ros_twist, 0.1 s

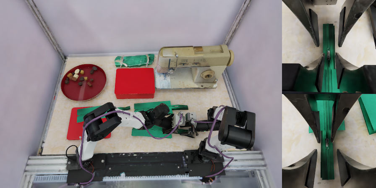R 139 -213 30, 11 90 -41, 99 -13 -2, 41. L 142 -183 34, -14 -85 -51, -99 15 2, 22. Camera -168 6 954, 51 0 -86, -4 -100 -2

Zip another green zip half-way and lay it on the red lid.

right_twist: {linear: {x: 0.000, y: 0.000, z: 0.000}, angular: {x: 0.02, y: 0.03, z: 0.00}}
right_gripper: {position: 0.042}
left_twist: {linear: {x: 0.000, y: 0.000, z: 0.000}, angular: {x: 0.00, y: 0.00, z: 0.00}}
left_gripper: {position: 0.022}
